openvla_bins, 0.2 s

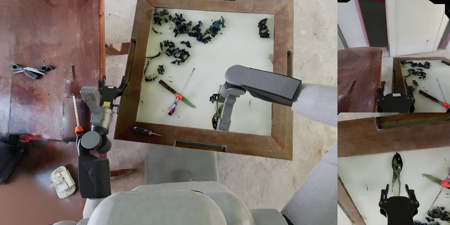R 227 -44 869, 7 18 98, -97 -21 10, 59. L -214 -129 777, 9 -88 47, 100 6 -7, 70. Camera 893, -7 -20 -98

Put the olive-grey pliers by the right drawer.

128 129 132 128 128 128 216 128 128 128 128 128 128 255
